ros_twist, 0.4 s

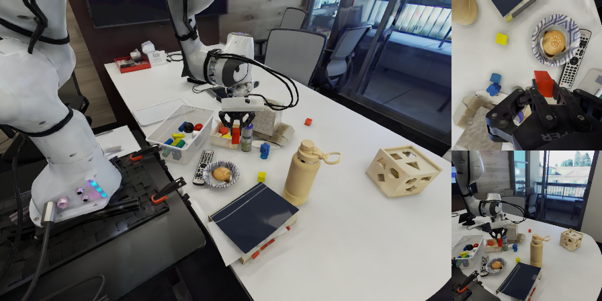R 499 -6 183, -3 -2 -100, -84 55 1, 29. Camera 81 -543 684, 43 62 -66, 82 -57 0

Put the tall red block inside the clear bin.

twist: {linear: {x: -0.075, y: 0.116, z: 0.022}, angular: {x: -0.01, y: -0.01, z: -0.18}}
gripper: {position: 0.000}
